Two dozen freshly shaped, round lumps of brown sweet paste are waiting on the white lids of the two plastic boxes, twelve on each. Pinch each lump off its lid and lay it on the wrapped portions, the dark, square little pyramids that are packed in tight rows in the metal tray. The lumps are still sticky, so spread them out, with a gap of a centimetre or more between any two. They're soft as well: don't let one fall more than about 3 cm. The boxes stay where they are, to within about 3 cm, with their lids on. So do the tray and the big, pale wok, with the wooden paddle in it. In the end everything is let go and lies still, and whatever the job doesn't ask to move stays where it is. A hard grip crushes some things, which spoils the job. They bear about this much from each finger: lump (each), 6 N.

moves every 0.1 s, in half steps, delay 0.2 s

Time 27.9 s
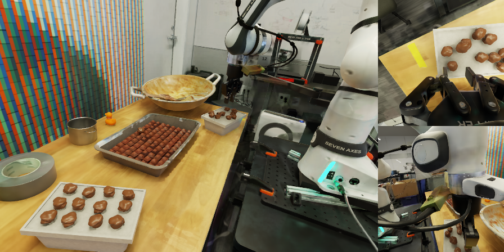C526 R554583484500600501430501429037e594440406

R501502504
R502502503
hold
hold
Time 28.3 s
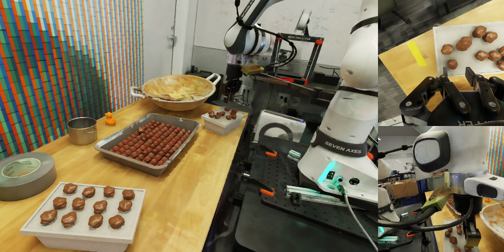C526 R553583484500600501430501428037e594440406

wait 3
R498510501
R498522504
R498536504
R496548505
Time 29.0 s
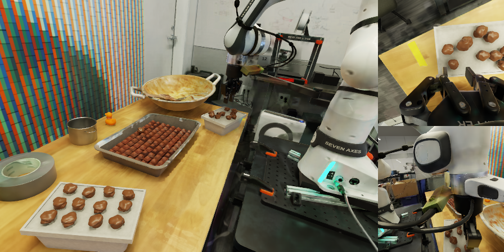C526 R554584485500600501430501429037e593441406

R496548505
R495546506
R494534505
R492524506
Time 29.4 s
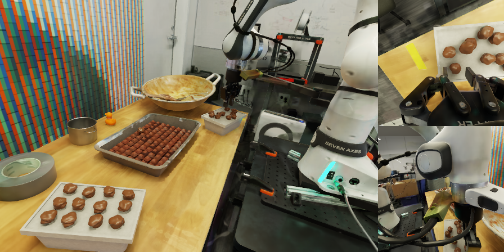C526 R554589485501600500430500429037e590443409

R496514501
R498506497
R498502497501500502486
R498500497501500502486
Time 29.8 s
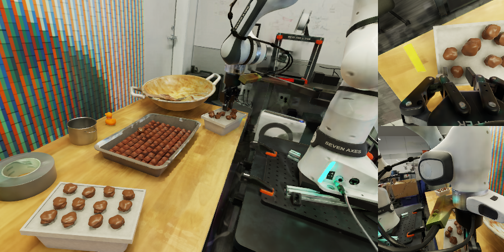C526 R554593485501600500430501429037e588444412

R498500497501500502488
R498500497
R498500497
R498500497
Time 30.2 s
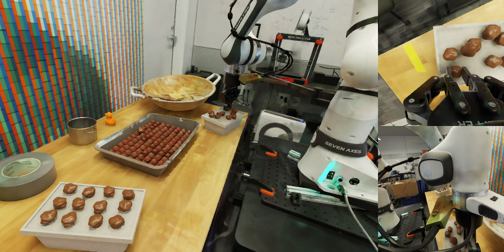C526 R554593485502600500430501429023e588444412

R498500497
hold
hold
R502500496
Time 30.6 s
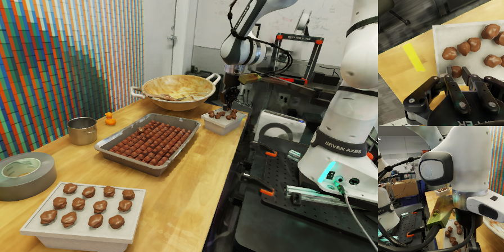C526 R554593485501600500430501428023e588444412

R503500498
R505492494
R507486490
R507474490
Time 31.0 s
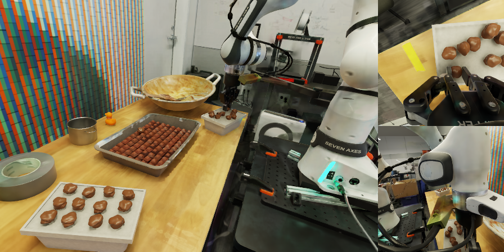C526 R553593485501600500430501428023e588444412

R507462490
R504458495
R504460499
R506468498
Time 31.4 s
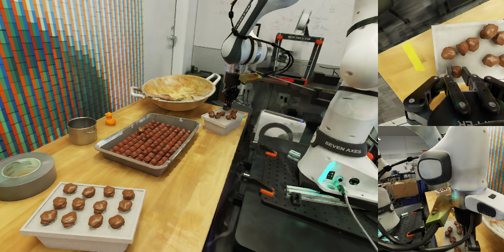C526 R553592485500600501430500428023e589444411

R509478496
R511484494
R512488493
R512488493
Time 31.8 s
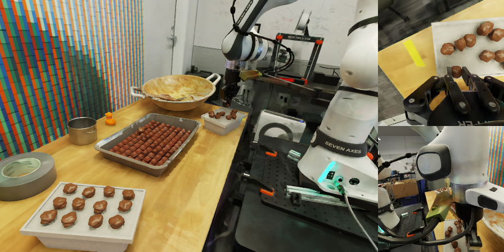C526 R552589485499600502430500428023e590442409

R512488493
R509488496
R503490498
R499494498
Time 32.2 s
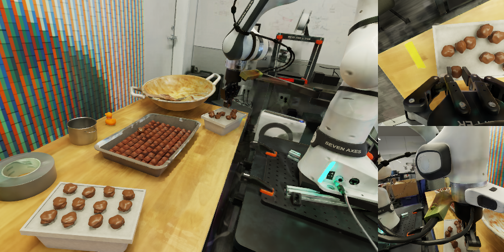C526 R554588485500600501430500428023e591442409

hold
R497502500
R497504500
hold
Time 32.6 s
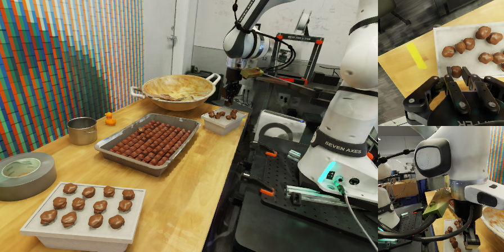C526 R554587484501600500430501429023e592442408

hold
R501504502
R501504502
hold
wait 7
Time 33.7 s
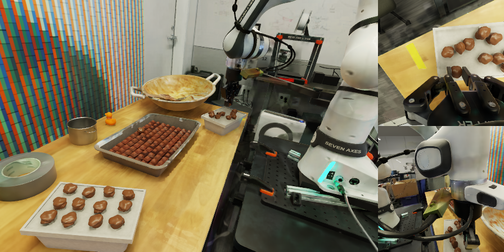C526 R554587484501600500430501429023e591442408

hold
R498498504
R495482496
R492464489
R454458465
R417456439
R382464409
R362474388
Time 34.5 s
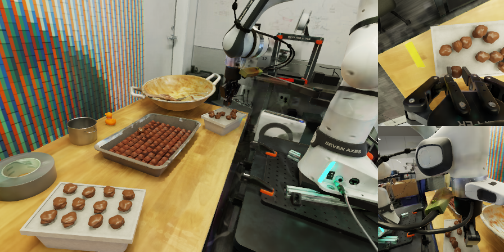C526 R551585483501600501430501429023e591441406

R357484379
R360488380
R363488387
R363488393
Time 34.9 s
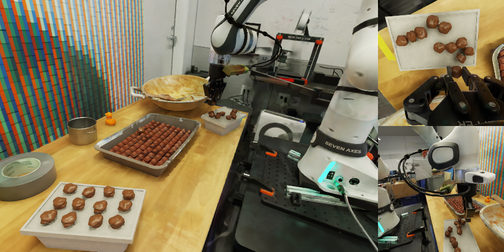C526 R530583467500600501431501428023e589440401

R361492397
R359498398
R356502398
R353506400
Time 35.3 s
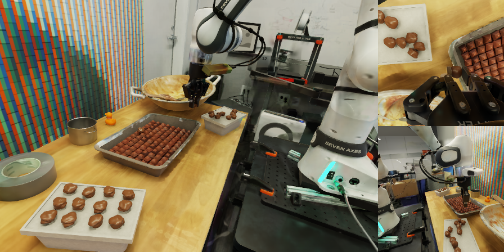C526 R509581449499600501431500428023e584441397

R355522403
R358540406
R380574430
R401602451
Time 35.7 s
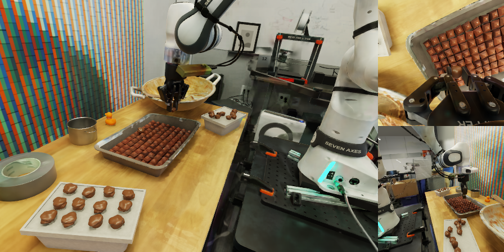C526 R488581432499600501431500428023e574445395

R436608481
R456604498
R475578506
R486554505
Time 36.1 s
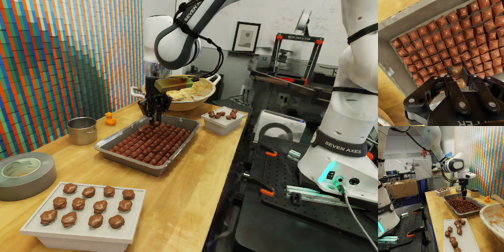C526 R476594423501600500431501428023e562453396

R491526504
R491508504
R491498504
R491496504
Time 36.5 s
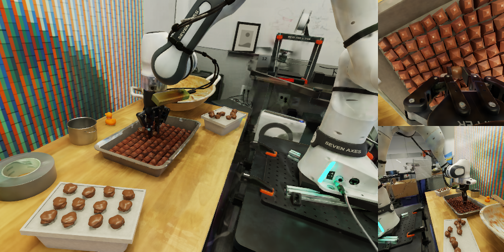C526 R475603423502600500430501428023e557459397

R491496504
R492498503
R496500501
hold
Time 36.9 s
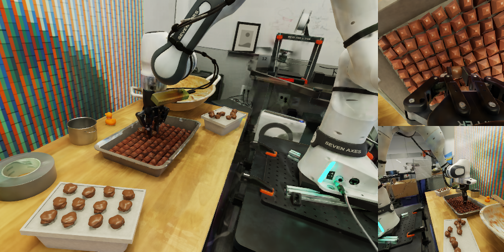C526 R474602424501600500430501428023e557459397

hold
hold
hold
R499502498498500501512
R500502500498500501512
